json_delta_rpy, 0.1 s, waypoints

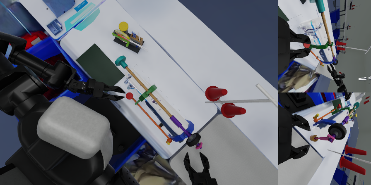R 285 -482 152, 51 52 -69, 71 -70 0, 66. L 236 20 192, 54 -74 -40, -76 -64 15, 17. Camera 263 -78 1104, 5 5 -100, 71 -70 0

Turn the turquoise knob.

{"right": {"position": {"x": -0.3, "y": 0.1, "z": 0.0}, "rotation": {"roll": 0.0, "pitch": 0.1, "yaw": -0.1}, "grip": 0.72}, "left": {"position": {"x": -22.1, "y": 43.4, "z": 6.0}, "rotation": {"roll": -0.3, "pitch": -8.9, "yaw": -8.5}, "grip": 0.64}}
